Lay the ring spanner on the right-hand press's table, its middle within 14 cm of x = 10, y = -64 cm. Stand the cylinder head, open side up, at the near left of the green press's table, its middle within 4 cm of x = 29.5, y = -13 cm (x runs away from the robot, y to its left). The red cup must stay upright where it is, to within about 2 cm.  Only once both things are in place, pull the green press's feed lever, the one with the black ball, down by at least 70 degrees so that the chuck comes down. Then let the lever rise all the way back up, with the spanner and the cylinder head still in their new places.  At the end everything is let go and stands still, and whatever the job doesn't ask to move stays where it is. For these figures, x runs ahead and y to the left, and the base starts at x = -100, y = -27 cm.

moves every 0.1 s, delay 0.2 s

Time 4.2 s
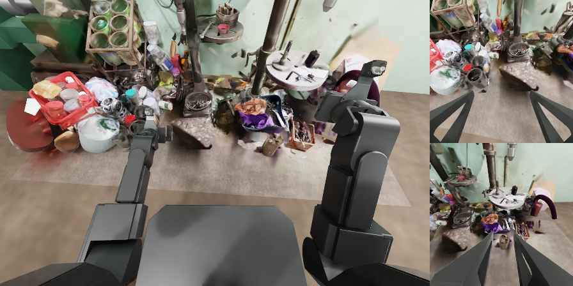C560 R578574327520538590598500479036e575607225 L433632344489556582599515503099e429606227

B520497508
B520497508
B520498508
B520498508
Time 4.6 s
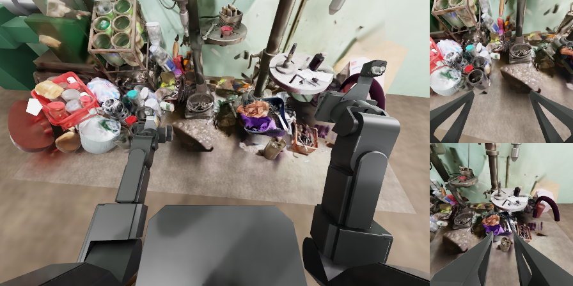C560 R580573333519538590598500479036e577606230 L435631349489556582599515503099e431605232

B520498508
B520498508
B520498508
B520498508
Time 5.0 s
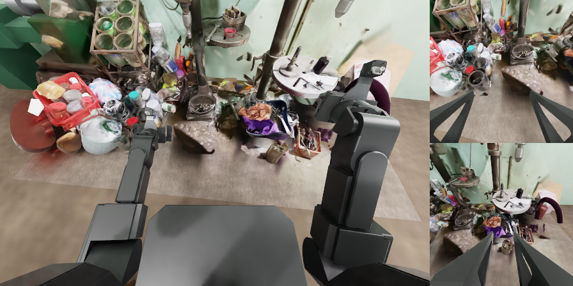C560 R583574329519538590598500479036e581607226 L439632345489556582599515503099e434606228

B520498508
B520498507
B520499507
B520499508
